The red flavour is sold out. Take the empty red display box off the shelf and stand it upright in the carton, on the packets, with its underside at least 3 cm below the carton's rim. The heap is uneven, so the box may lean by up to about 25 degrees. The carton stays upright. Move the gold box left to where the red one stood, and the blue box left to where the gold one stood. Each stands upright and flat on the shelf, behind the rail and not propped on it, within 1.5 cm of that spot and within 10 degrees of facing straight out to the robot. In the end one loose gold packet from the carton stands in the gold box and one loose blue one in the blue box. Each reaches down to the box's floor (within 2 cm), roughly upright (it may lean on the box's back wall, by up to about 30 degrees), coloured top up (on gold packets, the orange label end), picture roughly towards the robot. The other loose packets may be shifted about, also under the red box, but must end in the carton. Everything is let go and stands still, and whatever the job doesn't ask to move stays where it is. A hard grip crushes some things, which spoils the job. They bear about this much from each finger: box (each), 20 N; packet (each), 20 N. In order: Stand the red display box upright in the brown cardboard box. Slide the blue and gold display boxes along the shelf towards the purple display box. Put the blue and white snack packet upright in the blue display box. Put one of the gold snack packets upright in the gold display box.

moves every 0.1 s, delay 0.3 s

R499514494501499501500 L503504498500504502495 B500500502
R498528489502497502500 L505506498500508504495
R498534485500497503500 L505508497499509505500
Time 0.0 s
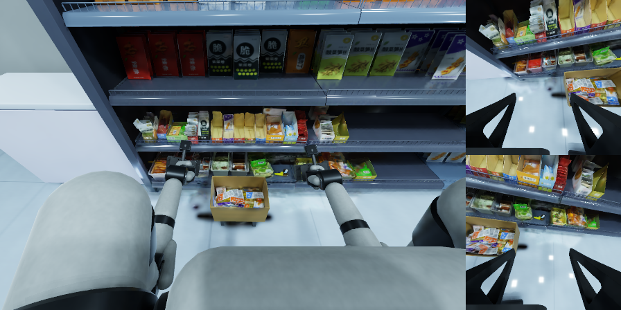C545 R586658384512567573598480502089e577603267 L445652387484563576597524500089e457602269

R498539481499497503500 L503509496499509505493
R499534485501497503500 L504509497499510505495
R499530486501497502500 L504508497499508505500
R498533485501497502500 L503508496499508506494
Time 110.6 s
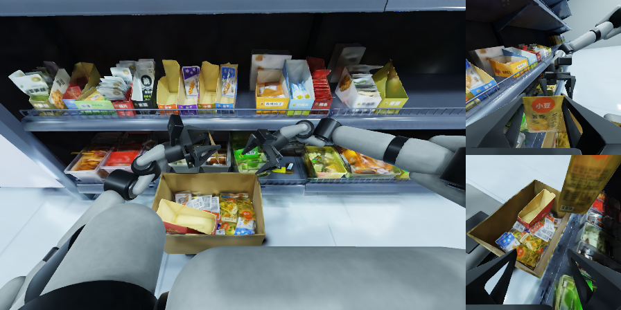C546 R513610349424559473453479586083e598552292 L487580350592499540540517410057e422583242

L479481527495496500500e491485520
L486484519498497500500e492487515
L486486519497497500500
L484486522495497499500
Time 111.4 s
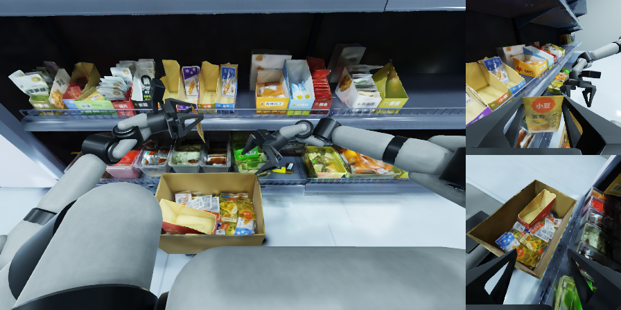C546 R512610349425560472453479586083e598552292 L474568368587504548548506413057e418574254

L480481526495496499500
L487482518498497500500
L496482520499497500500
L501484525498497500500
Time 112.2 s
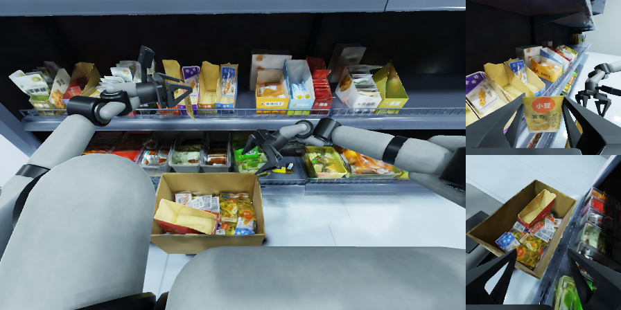C546 R512610349425560472452479586083e598552292 L466557385583510555556497417057e417564268

L520503505503500500500
L517497504504500500500
L513494504504500500500
L511496504
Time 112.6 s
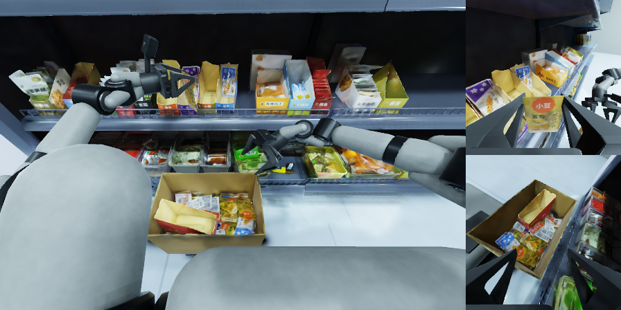C546 R512610349425560472453479586083e598552292 L469554390581510558558499419057e419563273

L510499503502500500500
L509498503
L508498502502499500500
L509498502
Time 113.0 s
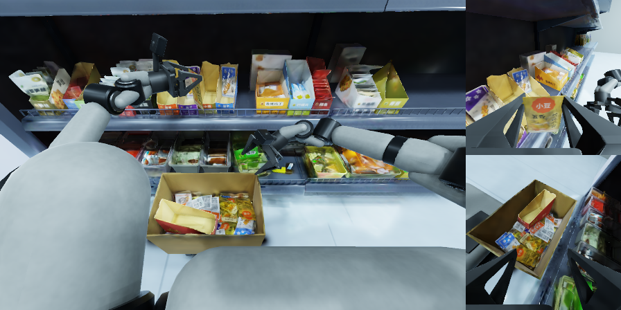C546 R512610349425560472453479586083e598552292 L473552391581508558558503419057e421564275

L507499501502500500500
L505500501
L502499500
L502500500
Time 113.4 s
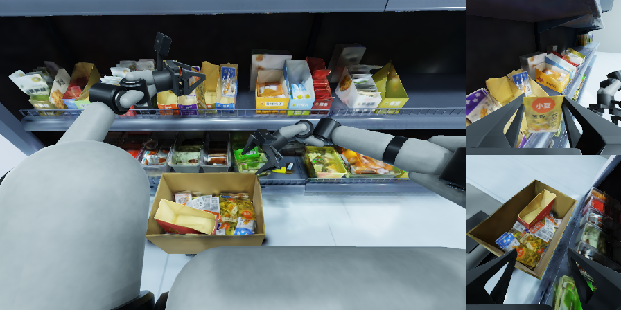C546 R512610349425560472453479586083e598552292 L476552392580507559559504420057e422564276

hold
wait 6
B505500500
B510500499
B515500500
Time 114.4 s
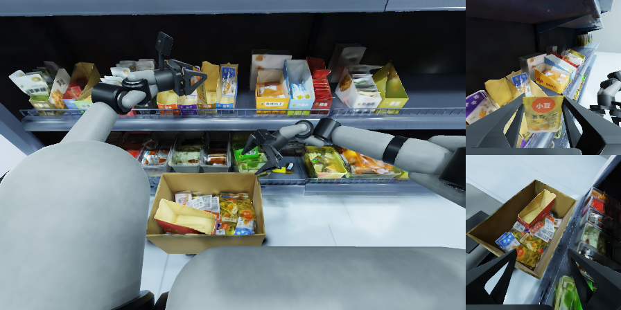C546 R512610349425560472453479586083e598552292 L476551392580507559559505419057e422565277

B518500500
B514500500
B509500500
hold
hold
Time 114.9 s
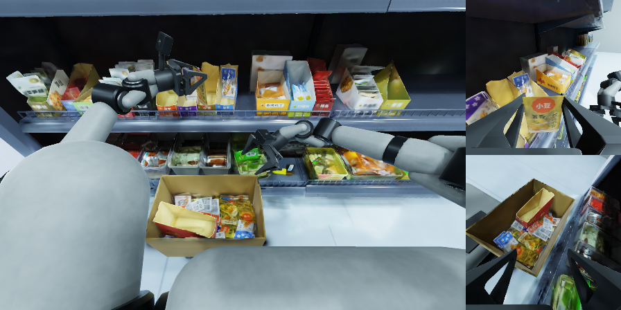C546 R512614349425560472452479585083e599556293 L476556392580507560560505420057e423569275

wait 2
L501501515500503501500
L502501530500505501500
L501497524500504500500
L503492523501505500500
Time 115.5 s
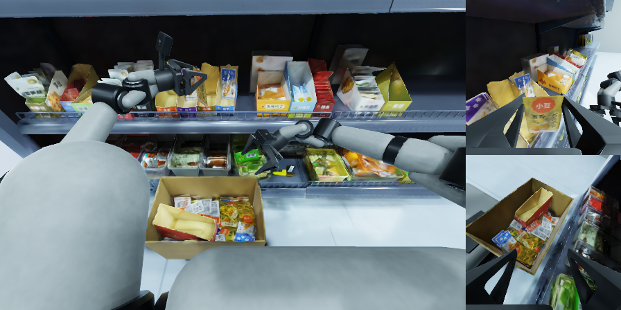C546 R511612350425560472452479585083e597554293 L475554394580507559559505419057e422566278

L504497529500506501500
L502499523499503500500
L506500519499502499500
L503508525498501499500
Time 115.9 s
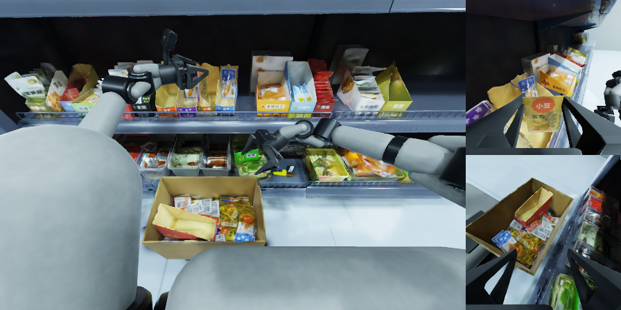C546 R511612350425560472452479585083e597554293 L475555404584509554554506416057e428562287

L502515531496499499500
L507513529496499499500
L507507528496494500500
L505503528496488500500
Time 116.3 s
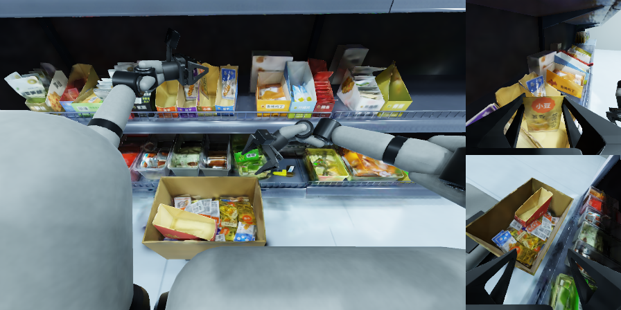C546 R511612350425560472452479585083e597554293 L474558415584510554554503416057e436558297

L502499517498490499500
L501503515497490499500
L497509516495487500500
L499508513496490500500
